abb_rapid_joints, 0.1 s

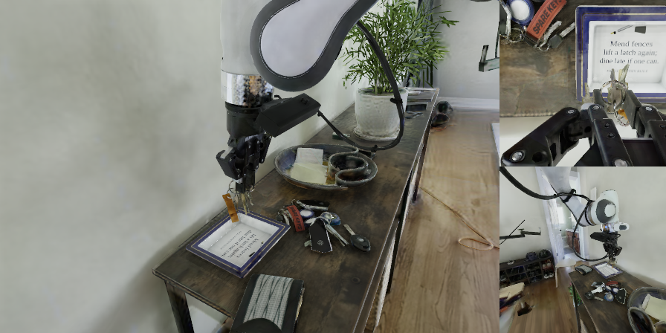R joints -11 29 17 -104 -15 140 17, 684 54 125, 13 -1 -99, 6 100 0, 26. Camera 380 452 396, 53 -73 -43, -83 -56 -8
MoveAbsJ [-10.9,29.4,17.1,-103.6,-15.2,140.2,17.3], vmax, fine, tool0;
g_MoveTo 26.2;

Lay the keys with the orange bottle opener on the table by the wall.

MoveAbsJ [-15.2,32.3,15.6,-101.6,-14.6,143.1,12.9], vmax, fine, tool0;
g_MoveTo 0.3;
